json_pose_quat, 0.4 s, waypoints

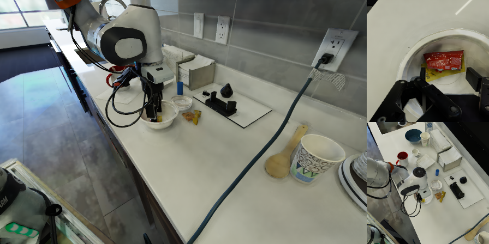R 449 -78 31, -1 0 -100, 91 41 -1, 66. Camera 71 -423 404, 67 40 -63, 51 -86 -1
{"arm": {"position": [0.449, -0.078, 0.031], "rotation": [0.005, -0.541, -0.841, 0.002], "gripper": 0.066}}

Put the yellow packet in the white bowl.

{"arm": {"position": [0.467, -0.094, 0.086], "rotation": [0.000, -0.500, -0.866, 0.004], "gripper": 0.040}}
